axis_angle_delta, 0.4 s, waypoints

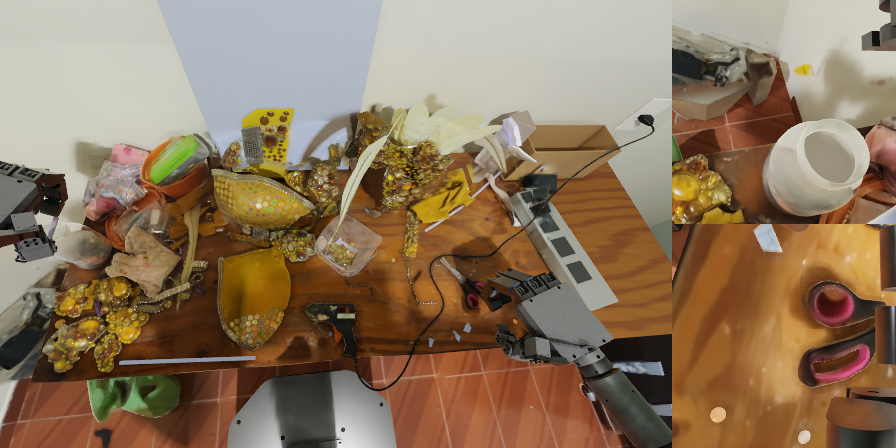R 360 -376 94, 3 16 -99, -97 24 1, 25, tips -60 -73 131, -64 -104 127, -40 -121 127, -6 -90 65. L 548 444 196, -15 18 -97, 94 34 -9, 47, tips -57 82 129, -67 142 127, -40 155 127, -11 105 32. Camera 304 17 674, 43 -12 -90, -9 -99 9

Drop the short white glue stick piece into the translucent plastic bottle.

right position: 0.0 0.0 0.0; gripper: 2.6; thumb: -0.1 -0.1 0.0; index: 0.0 0.0 0.0; ring: 0.0 0.0 0.0
left position: 0.6 3.9 -4.0; rotation: 0.37 0.84 -0.41 0.3; gripper: 4.7; thumb: 0.0 0.0 0.0; index: 0.0 0.0 0.0; middle: 0.0 0.1 0.0; ring: 0.0 0.0 0.0
